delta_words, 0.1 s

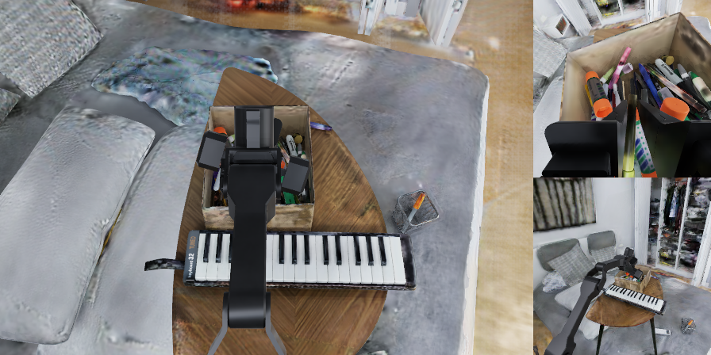R -28 697 511, -3 70 72, 95 24 -18, 10. Camera 802, -1 83 56, 100 1 0

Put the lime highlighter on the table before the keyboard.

R left 1 up 36 near 2 tipaway 3 close 10
